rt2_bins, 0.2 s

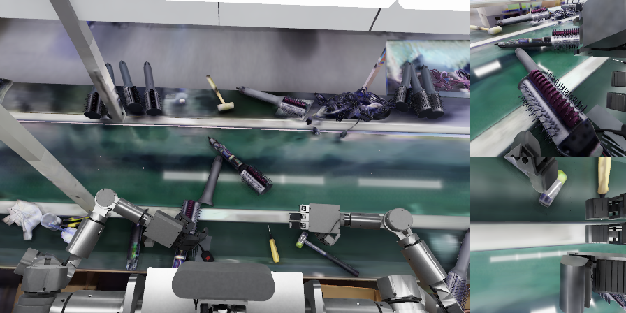R 316 -298 109, 7 -3 -100, -57 -82 -2, 47, tips -59 -62 139, -70 -116 136, -46 -136 136, -6 -90 64. L 306 176 110, 59 -5 -80, -9 -100 -1, 107, tips -59 57 143, -85 175 130, -64 204 126, -11 105 33. Camera -14 -9 1227, 48 -1 -87, 3 -100 2

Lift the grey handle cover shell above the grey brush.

0 128 128 128 128 128 128 153 128 128 128 128 128 128 128 128 128 128 128 128 121 133 132 128 130 129 40 128 128 128 128 128 128 128 128 128 128 128 128
